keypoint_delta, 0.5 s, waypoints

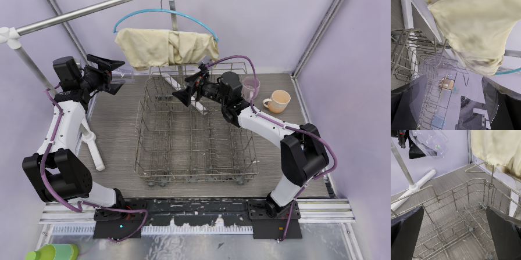R -58 561 513, -88 -6 47, 46 13 88, 89. L -297 546 570, 34 32 89, 23 -94 25, 80. Camera 856, -1 87 50, 100 1 0

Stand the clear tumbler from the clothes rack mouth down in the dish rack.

R418481500507480442461471460 L506487466533523468594441472
